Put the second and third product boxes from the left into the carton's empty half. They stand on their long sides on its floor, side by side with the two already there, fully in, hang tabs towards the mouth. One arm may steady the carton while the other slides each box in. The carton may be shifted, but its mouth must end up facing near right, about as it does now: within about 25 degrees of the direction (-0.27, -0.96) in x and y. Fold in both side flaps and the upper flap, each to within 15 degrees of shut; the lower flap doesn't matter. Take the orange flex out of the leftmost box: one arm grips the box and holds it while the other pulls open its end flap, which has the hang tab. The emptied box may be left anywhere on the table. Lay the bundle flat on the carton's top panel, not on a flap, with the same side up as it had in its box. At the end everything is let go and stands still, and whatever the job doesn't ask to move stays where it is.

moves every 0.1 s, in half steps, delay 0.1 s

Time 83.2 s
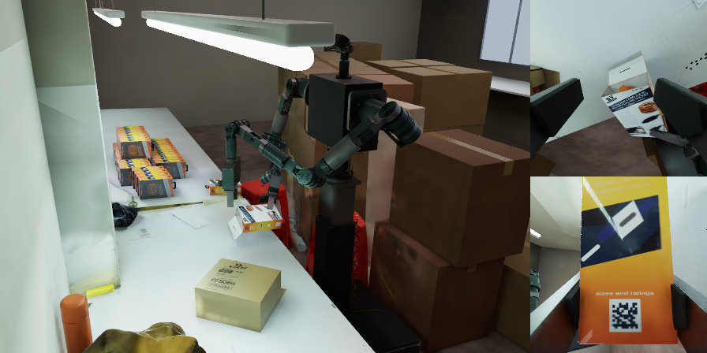C520 R502701687485519403488597521046e514669840 L468681669500600501496499600073e535639629

R501522502475502487490 L502508486498464501500
R504514494454508475490 L503510483500442500500
R504514494476502485490 L504508494500466500500
R497508497 Le497494488
R492500501 Le496492486
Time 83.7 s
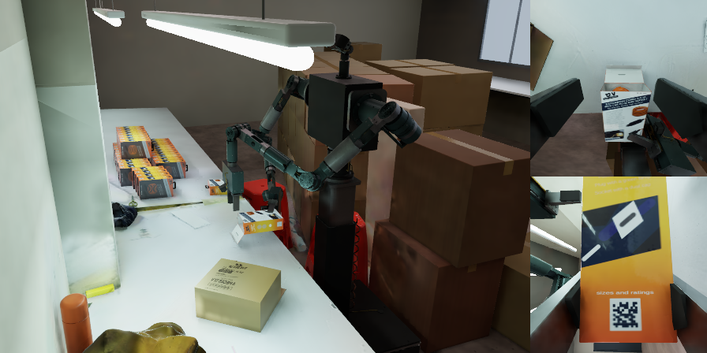C520 R503704686484499401499600500046e498664832 L468683668500600500469500595073e536641627

R492502501 L498498496
R492502501
R495502502
hold
hold
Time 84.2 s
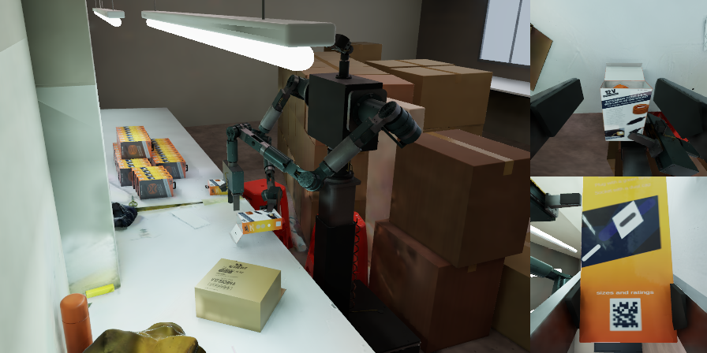C520 R502704686484500401499600500046e497663832 L468682667500600500468500595073e536640626

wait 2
L493534503
L485566506
L491582504499502498500
L493584503e505508496
R503476501505500482490 L498576501e506508493
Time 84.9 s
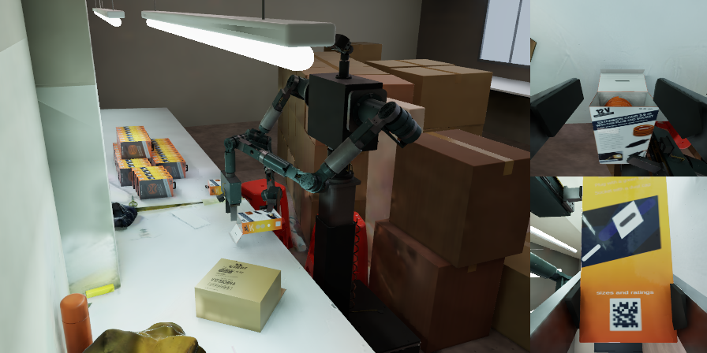C520 R502704686484500401500600500046e498663834 L465698669499600500469500595073e537642626

R503450501512500462490 L501568497
R496436502512500458490 L502538499
R494438501514500457490 L504510498
R488450499511502465490
R492462501505502472490
